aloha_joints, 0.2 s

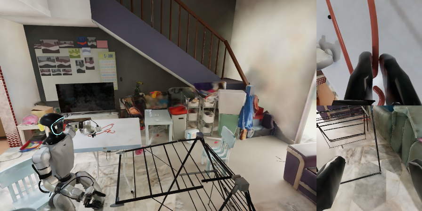R joints -13 -7 -7 18 7 9 10, 389 -168 15, 95 10 -31, 7 -99 -10, 72. L joints 63 61 53 -2 -69 66 22, -32 508 94, -15 65 -75, 56 -57 -60, 7. Camera 880 -881 907, -15 94 -31, 99 16 0
[1.098, 1.067, 0.918, -0.035, -1.196, 1.150, 0.391, 0.10, -0.222, -0.127, -0.119, 0.318, 0.127, 0.163, 0.176, 1.00]

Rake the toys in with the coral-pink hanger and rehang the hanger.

[0.946, 1.027, 0.679, 0.070, -1.098, 1.012, 0.407, 0.00, -0.222, -0.127, -0.119, 0.318, 0.127, 0.163, 0.176, 1.00]
